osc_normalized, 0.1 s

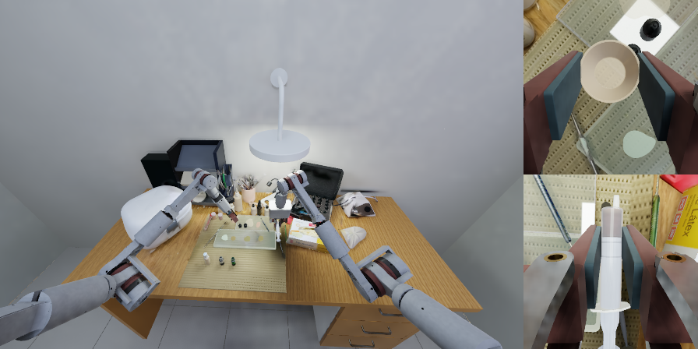R 660 -71 70, 30 -1 -95, -1 -100 1, 13. L 701 140 75, 21 -27 -94, -79 -62 0, 35. Base. Camera 110 0 734, 82 0 -57, -1 -100 -1

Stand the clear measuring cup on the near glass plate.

[-0.022, 0.003, 0.000, -0.001, 0.000, -0.060, 0.82, -0.028, -0.017, -0.007, 0.001, 0.000, -0.020, 0.27, 0.000, 0.000, 0.000]
